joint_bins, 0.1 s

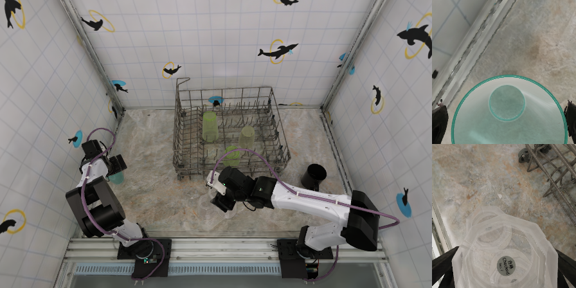R joints 65 78 57 -30 1 -1, 165 26 167, 30 55 -78, 90 -44 4, 70. L joints 30 89 53 -26 -1 0, 310 495 91, 41 26 -88, 52 -85 -1, 95. Camera -171 15 971, 57 2 -82, 0 -100 -2

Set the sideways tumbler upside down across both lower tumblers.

128 128 128 128 128 128 255 128 128 128 128 128 128 241
